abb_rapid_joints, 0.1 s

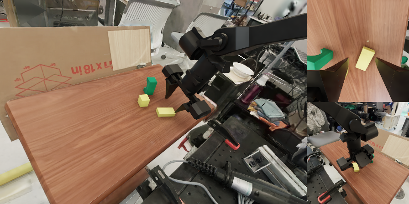R joints -10 138 101 -41 -4 87, 493 -70 44, 21 4 -98, -97 12 -21, 55. Camera 313 308 367, 43 -64 -64, -64 -71 28
MoveAbsJ [-9.7,138.4,101.1,-40.8,-4.3,87.0], vmax, fine, tool0;
g_MoveTo 54.5;

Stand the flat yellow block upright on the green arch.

MoveAbsJ [-12.1,142.0,107.3,-47.8,-10.6,91.9], vmax, fine, tool0;
